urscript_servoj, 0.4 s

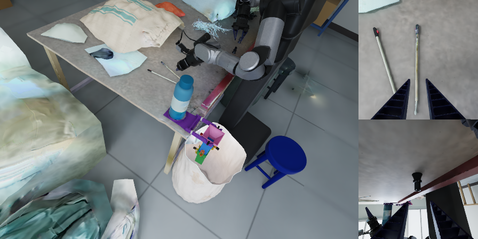R joints -37 -49 40 -66 -103 90 -29, 237 -194 85, -42 56 -72, -81 -59 2, 43. L joints 22 48 0 -115 36 44 76, 302 379 62, 58 -5 -82, -4 -100 3, 31. Camera -246 1158 868, 29 -51 -81, -72 -67 17
servoj([-0.6445, -0.8526, 0.7007, -1.1486, -1.7962, 1.5754, -0.5012]) # right
rq_move(150) # right
servoj([0.3786, 0.8324, -0.0086, -2.0102, 0.6364, 0.7736, 1.3276]) # left
rq_move(178) # left

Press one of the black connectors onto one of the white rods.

rq_move(151) # right
servoj([0.3382, 0.8700, -0.0284, -1.9729, 0.6869, 0.7552, 1.3706]) # left
rq_move(179) # left
